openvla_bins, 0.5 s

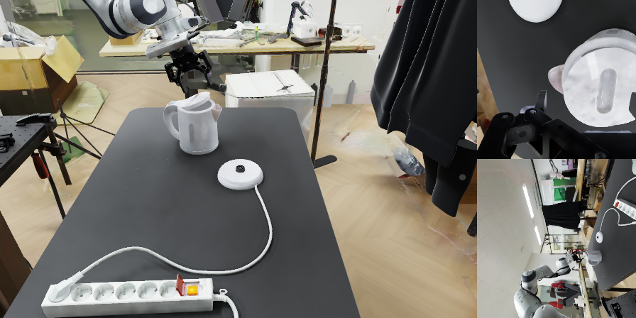R -127 -221 1088, 36 83 43, -90 19 39, 87. Camera 624, 0 -84 -55

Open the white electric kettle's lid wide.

125 146 140 143 95 180 254
